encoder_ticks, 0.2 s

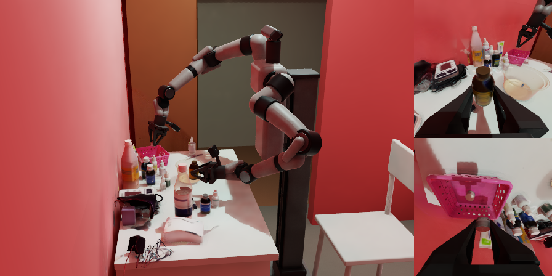R joints -67 39 -81 -76 -94 -41 -4, 492 -182 114, 28 14 -95, -44 90 0, 27. L joints 37 76 -18 -136 21 -24 19, 320 144 105, 90 -42 -13, -43 -90 -4, 37. Camera 425 1803 857, -9 -94 -34, -100 9 0
1289,2494,1122,1187,973,1579,1999,27,2472,2909,1847,502,2288,1769,2260,37

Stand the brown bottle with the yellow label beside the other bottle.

1291,2489,1125,1197,975,1573,1998,16,2624,2728,1940,491,2216,1848,2269,22
